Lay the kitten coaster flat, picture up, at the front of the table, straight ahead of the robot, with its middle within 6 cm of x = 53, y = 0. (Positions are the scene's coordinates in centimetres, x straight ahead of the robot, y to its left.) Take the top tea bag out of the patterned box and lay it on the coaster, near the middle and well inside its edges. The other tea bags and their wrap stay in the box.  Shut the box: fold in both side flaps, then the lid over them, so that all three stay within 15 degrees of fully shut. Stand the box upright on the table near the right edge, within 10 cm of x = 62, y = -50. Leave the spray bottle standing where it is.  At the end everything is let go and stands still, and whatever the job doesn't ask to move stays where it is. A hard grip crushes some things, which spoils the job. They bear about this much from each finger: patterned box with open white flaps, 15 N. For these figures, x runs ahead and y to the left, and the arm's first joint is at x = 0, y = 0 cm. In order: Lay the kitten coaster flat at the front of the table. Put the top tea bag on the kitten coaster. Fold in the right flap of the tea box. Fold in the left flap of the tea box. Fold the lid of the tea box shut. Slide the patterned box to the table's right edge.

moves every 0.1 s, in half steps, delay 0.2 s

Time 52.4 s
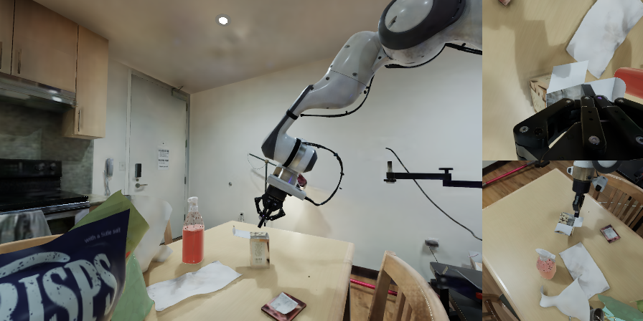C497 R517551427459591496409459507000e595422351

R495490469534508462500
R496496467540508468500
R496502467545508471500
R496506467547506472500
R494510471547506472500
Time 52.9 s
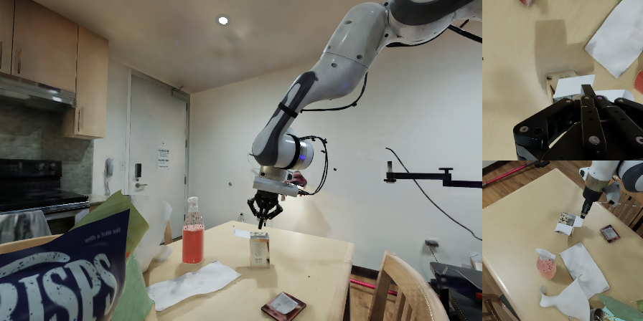C497 R517550420482597517402481504000e586421334

R490512473549506471500
R485512478551506472500
R482512480554506471500
R479510488548504477500
R479508497542502480500
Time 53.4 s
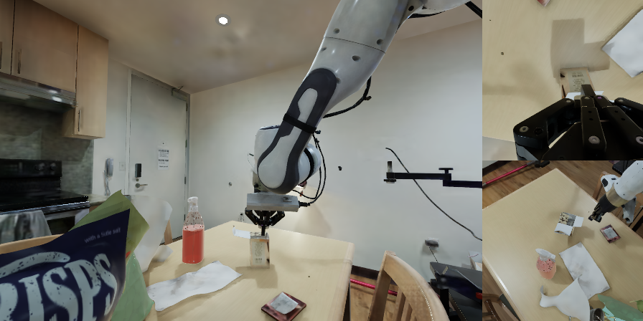C497 R519552411500590543400498504000e577427311

R482504508529502487500
R484500516519502490500
R482504522510502494500
R480510523506502497500
R477530524
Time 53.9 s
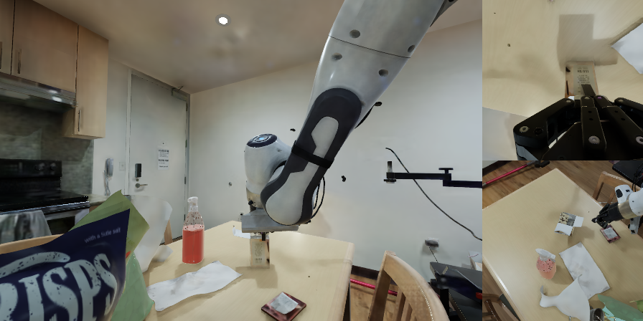C497 R520554409507582557400505505000e572438296

R473548526
R470546524
R468550528
R465548528
R464546526
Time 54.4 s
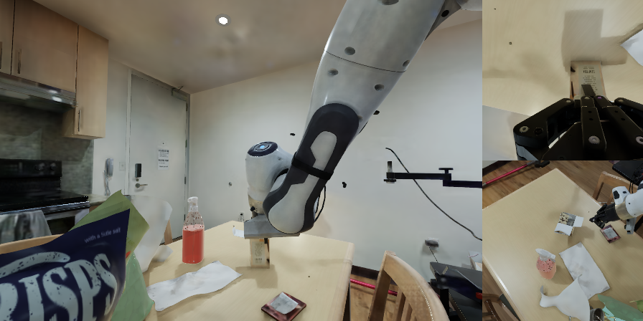C497 R522558412509581558400507505000e570441297

R463540527
R464532526
R464526526
R465524524
R466522519
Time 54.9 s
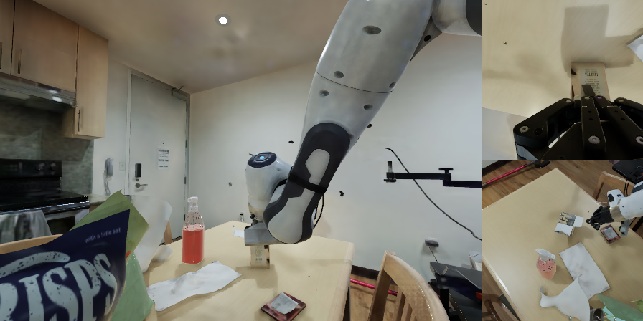C497 R522563416509580559400507506000e568445300

R466522519
R466522519
R465520517
R465518512
R465518508
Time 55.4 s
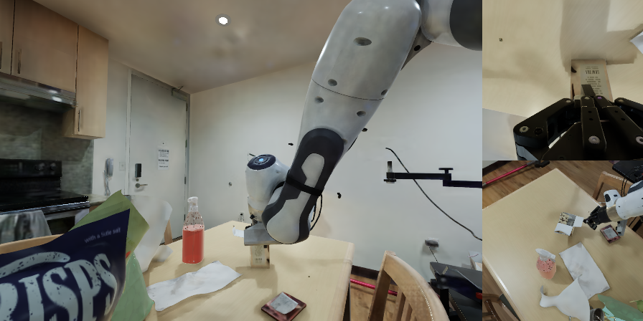C497 R522564419509580559400506507000e567447302

R466516506
R467516504
R469514505
R476508505
R485502503
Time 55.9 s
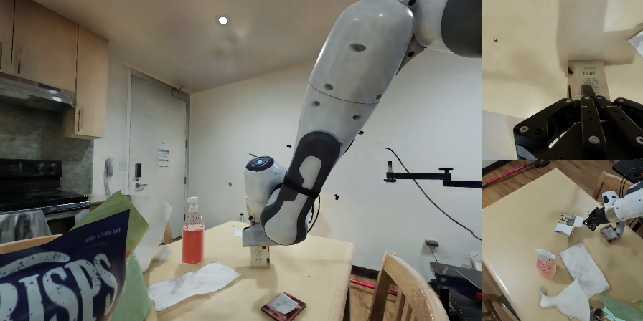C497 R519565420508580559400506505000e566448304

R494500499
R499498495
R503498495
R505498496
R505498496
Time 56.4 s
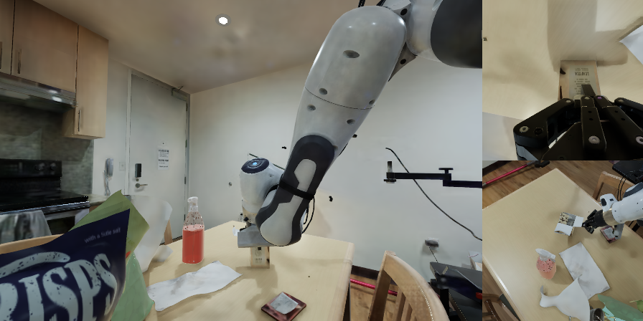C497 R517566421508581559400506505000e566449306

R505498496
R505498496
R502498497
R502498497
R502498497
R502498497
R504498498
R504498498
R504498498
R503496499
R503496499
R502496501
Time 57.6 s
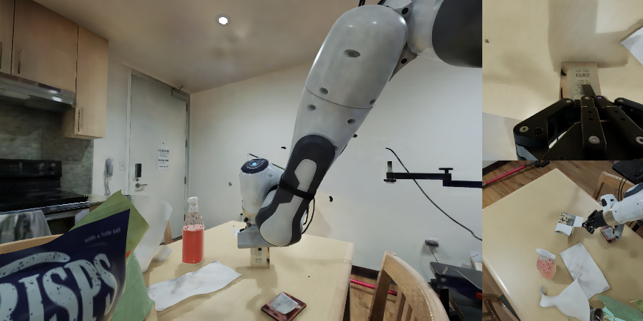C497 R517566420508581559400506505000e566449306

R502496501
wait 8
R497492505
R494482510
R494468515
R494456518
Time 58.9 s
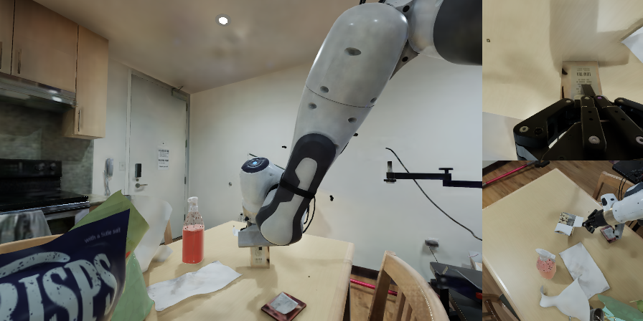C497 R517565420508581559400506506000e566448305

R496450523
R497450529
R499460541
R500470556496496495500
R499490566496496495500
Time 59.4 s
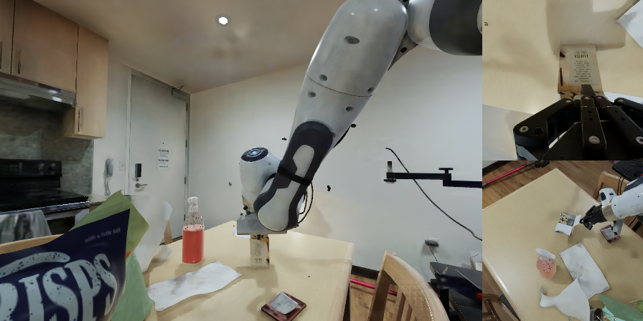C497 R517557425508580560400504507000e567445307

R495504569496496495500
R490514561497496498500
R486526548497496498500
R483532537497496498500
R482534531498494496500
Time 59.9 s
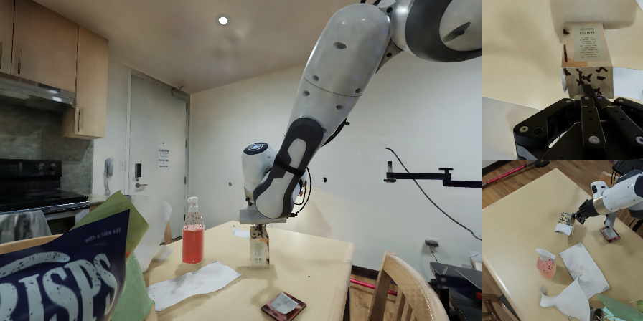C497 R519554434508580559400504508000e567444313

R483534529499494495500
R485532530500494496500
R487530527500496496500
R486532524
R486534520
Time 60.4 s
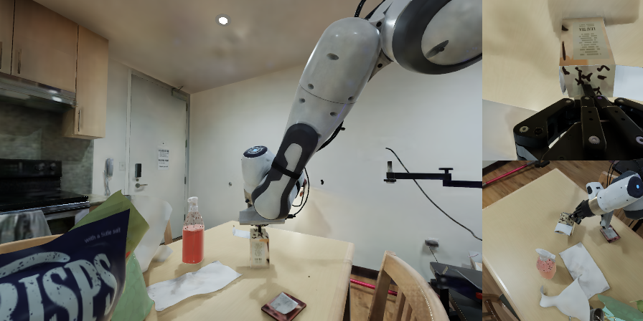C497 R518557437508581559400505507000e567446317

R485532517
R486528515
R486524515
R488520514
R488520514
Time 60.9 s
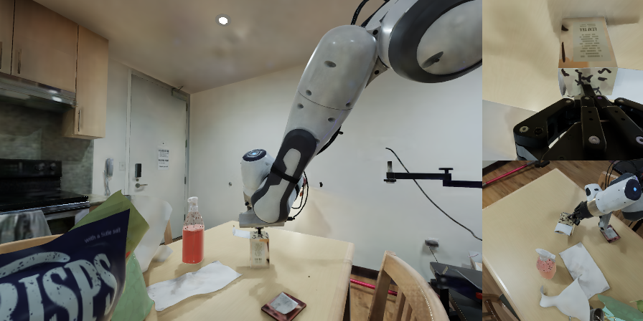C497 R518558438509580559400506507000e566448318

R490518513
R492514509
R495508504
hold
R500502496
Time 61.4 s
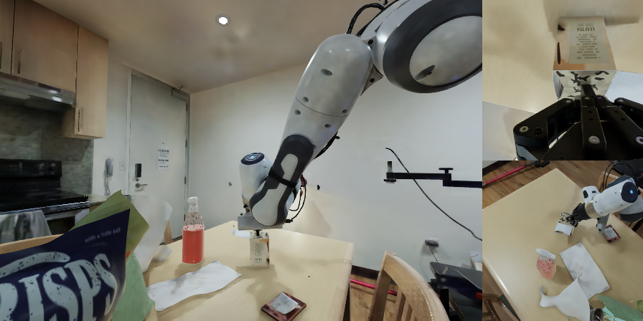C497 R517561440508580559400506506000e566450320

R502502497
R502502497
R502502497
R502502497
R502502497
R502502497
R502502497
R502502497
R502502497
R502502497
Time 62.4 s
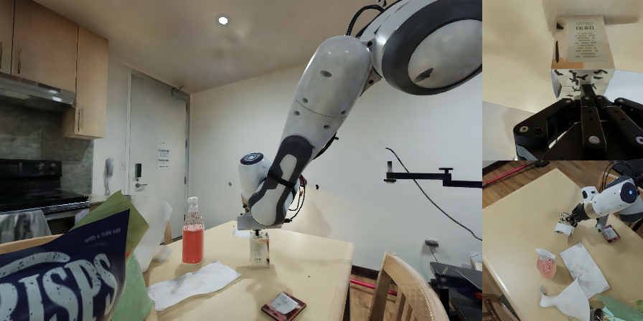C497 R516561440508580559400506506000e566450320

R502502497
R502502497
R502502497
R502484497
R500468496
R490452485507502500500
R481438477516506500500
R466440464530510501500
R454450455541514501500
R448466454550516501500
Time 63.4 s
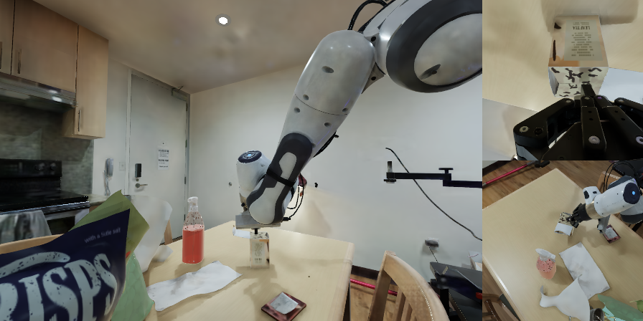C497 R514557437509579561400507507000e565452314

R443474458556516500500
R438474467560516500500
R430470473562514501500
R433468484555510502500
R440466493547508502500
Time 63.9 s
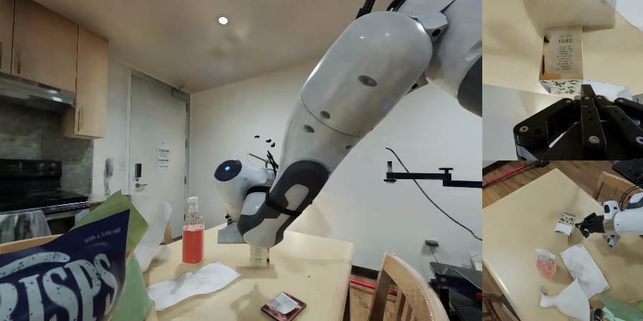C497 R507556424518562576402506519000e564466296

R454466508533504503500e502550497
R465462517524500502500e499522506
R470472520517500503500
R470484520513500505500
R464510518511500504500
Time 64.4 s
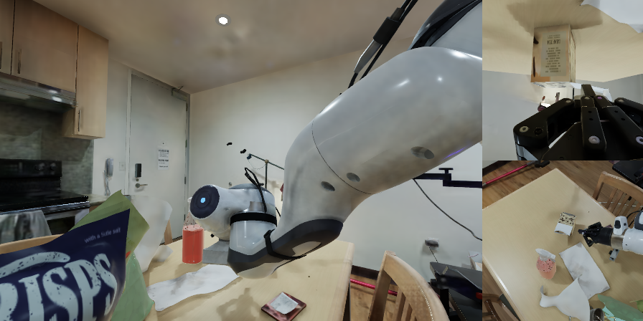C497 R502557422521549584403504523000e565479290

R458536517511498504500e491520551
R455552518510498503500e490526561
R454556520510498503500
R457530522509498505500
R462508533509498505500e492506558
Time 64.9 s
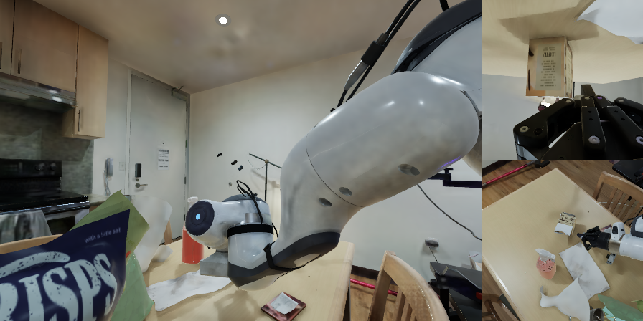C497 R500567422522548585403504523000e564482295

R467492541509498505500e492494558
R469482537509498505500
R473474538506498506500
R474470533506500506500
R474470529504498505500e494470543
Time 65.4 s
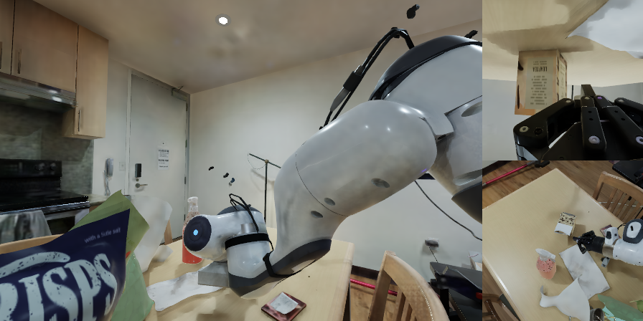C497 R498571427522547586403503523000e563485303

R475472527504498505500e494468543
R477472524504500505500
R477470524503500506500
R478468522503500506500
R479470520503500506500
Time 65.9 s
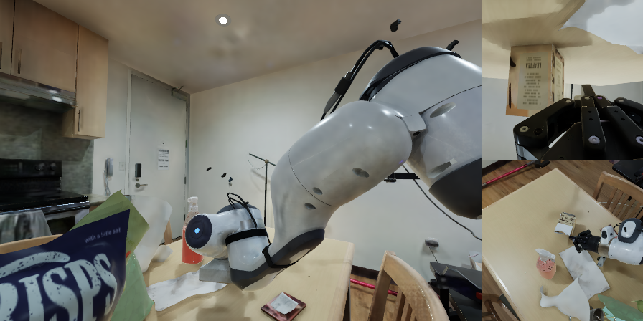C497 R498571431522546586403504523000e563484308

R480472514504500505500e497470526
R480474511504498505500e498470524
R482472508504498505500
R480470507503500506500
R481470505503500506500
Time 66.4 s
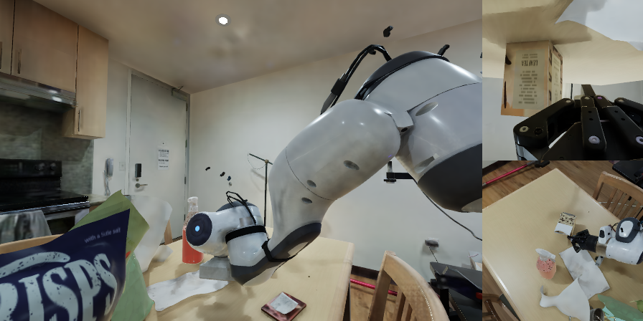C497 R498571433522546586403503522000e562483310

R481472505503500506500
R485476505
R493484505
R498492503
hold
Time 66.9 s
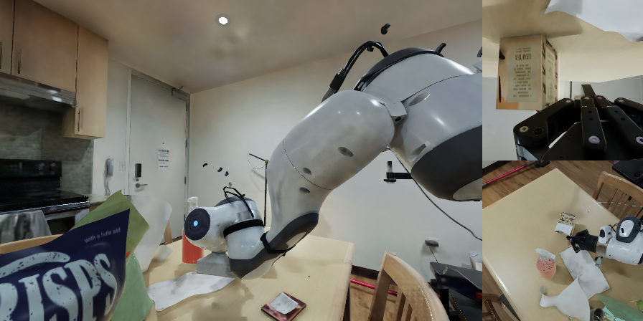C497 R495567434520546586403500523000e562480312

R503504499
R501506498
hold
hold
hold
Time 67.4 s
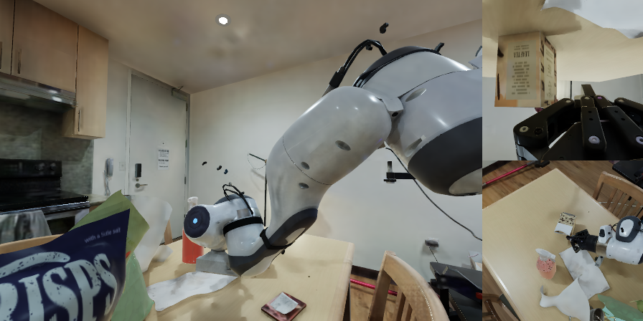C497 R495567434520546586403500523000e562479312

hold
R503490502
R505478503
R510462503
R517446503
R527438497
R535436492
R543438490e501424459
R548438489e504422458
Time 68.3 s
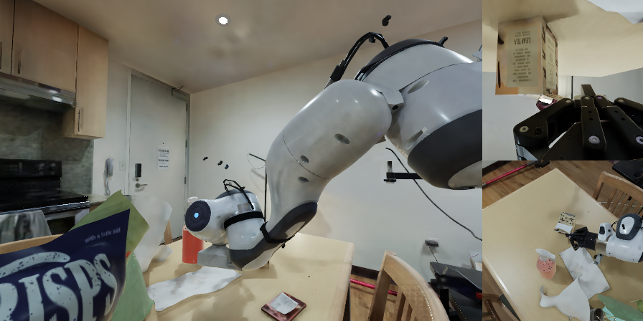C497 R497561435521544587403499524000e562476311

R557438494
R562438497
R573448501
R580462505
R582486510
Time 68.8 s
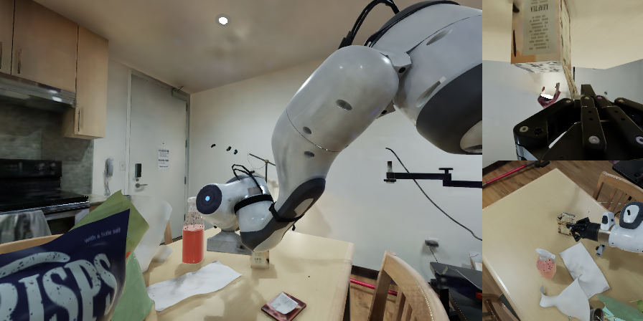C497 R504551437521544587403501524000e562467306

R578506517
R568526519
R558536520
R539538516
R527540513
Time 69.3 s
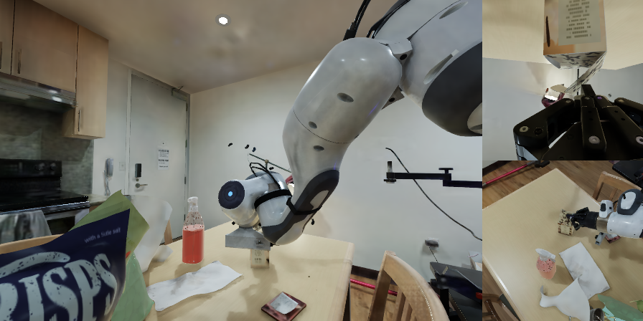C497 R518553440522545586403502524000e563464305

R516536509
R508532507
R501518505
R497508505
R497508505
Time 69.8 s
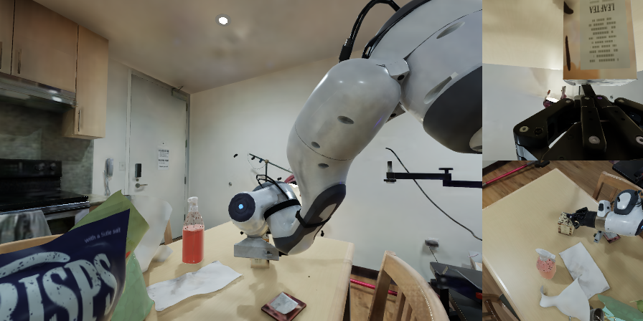C497 R522560441522545587403502524000e562468305

R497508505
R497486505
R497464505
R482448492499498506500
R472432477498502508500
R451446453494506510500
R440462435492512514500
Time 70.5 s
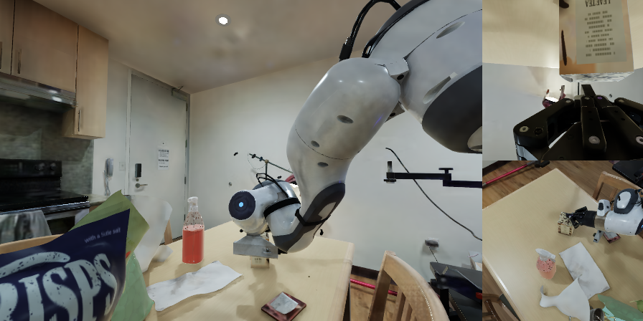C497 R520557442521545587403500523000e562467304

R447480437491512511500
R443496435490516513500
R441504434489516515500
R447504444489516515500
R448518447490518517540
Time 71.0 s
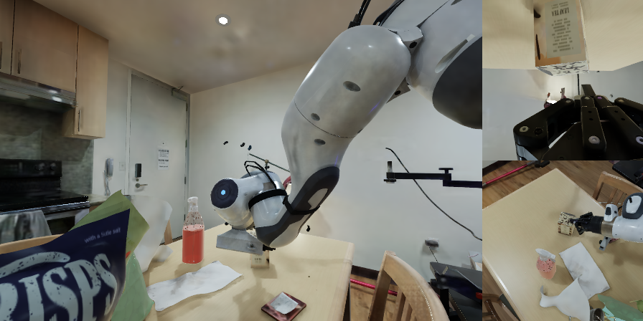C497 R508553432521548585404494528000e563462303

R450532450489520519540
R466558464488522521540
R479580481488522521533
R490578497490518517524
R499582509491516516515
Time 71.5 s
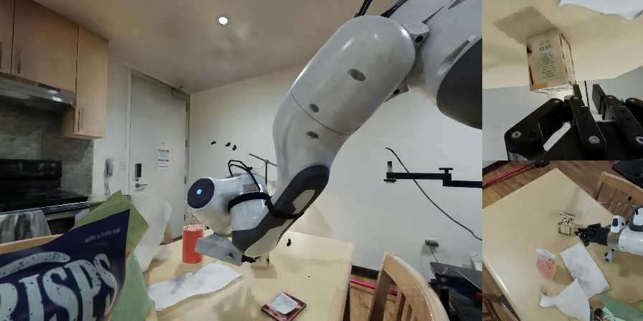C497 R500560422524555580408486537030e563464304

R502578513492516514506
R501572510492514514500
R505558512493512512500
R507546516495508509500
R509534517496506507500
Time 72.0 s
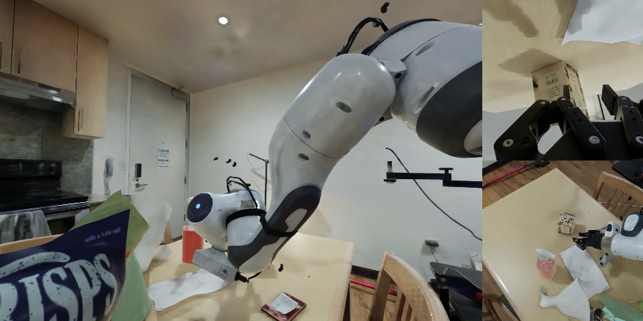C497 R502573424526560576413480545046e562471310

R507528516496504507500
R505526512496504507500
R500520507496502507500
R499520506496502507500
R500520507496502507500
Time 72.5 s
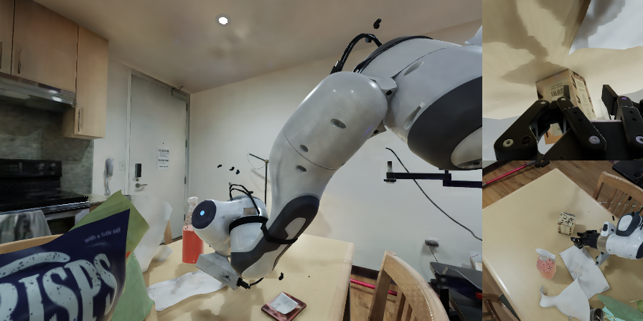C497 R505577427527561575414480548046e562473312

R501520510496502507500
R501520510496502507500e501502519
R499516509497500505500e500502516
R497512505
R495506504
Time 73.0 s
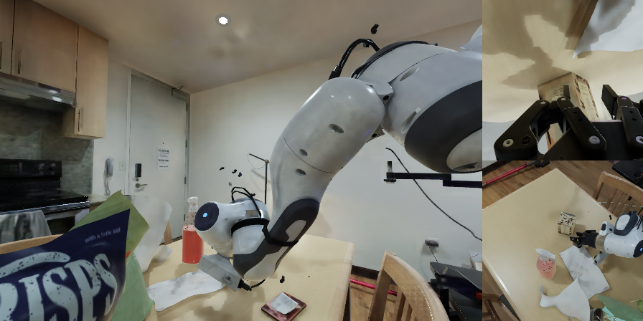C497 R506580428527562574415479549046e562474314

R494502503
R492502502
R494500503
R495502504
R498502503
hold
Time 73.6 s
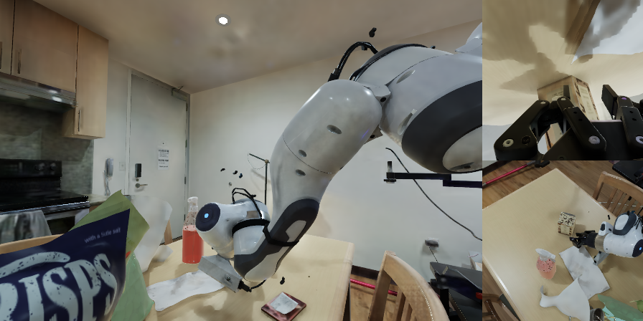C497 R505580428526562574415478548046e562474315

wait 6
R505498503
R508498507
R520498517
R529498526
R542498536
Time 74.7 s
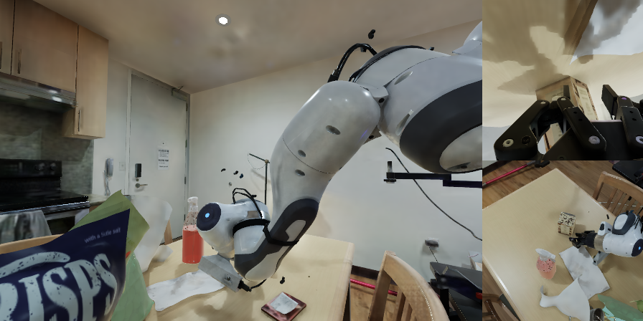C497 R505581429525563574415478548046e562474316

R551496544
R564494553
R573490561
R559488546
R560486549
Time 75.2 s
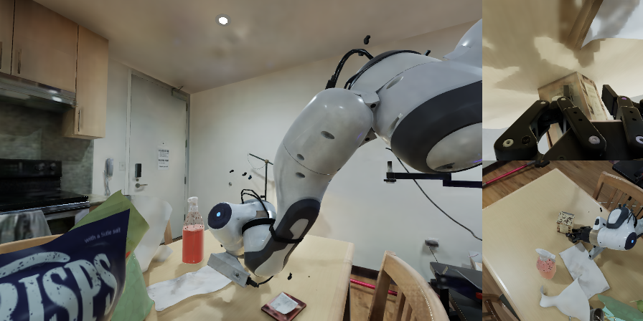C497 R513582437525563574416477549046e562474319

R561486550
R554484543
R563484551
R567484555
R559484546
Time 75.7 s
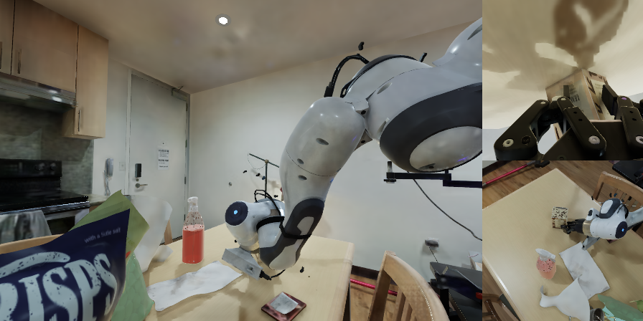C497 R523582447525563574416476549046e563474323

R563484551
R566484554
R556484547
R562484552
R565484559
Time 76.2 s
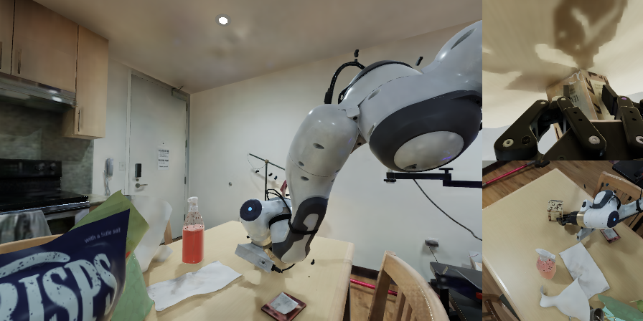C497 R533582456525563573416476549046e564474329

R555484548
R561486554
R564486558
R554486550e510494534
R560486556
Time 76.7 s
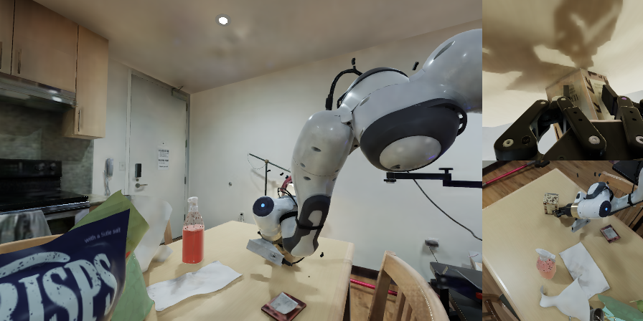C497 R543582466525564573417476550046e566474336

R564488560
R553486552
R556486558
R557486561
R547488555
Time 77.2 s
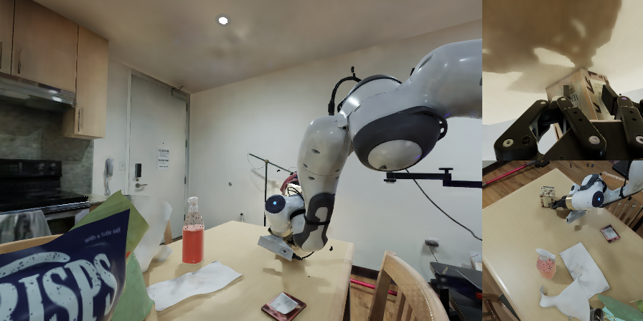C497 R554582475526564573417476550046e569474343

R544488556500496496500
R539490553500496496500
R535492548501494494500
R527494541501494494500
R522496534501494494500
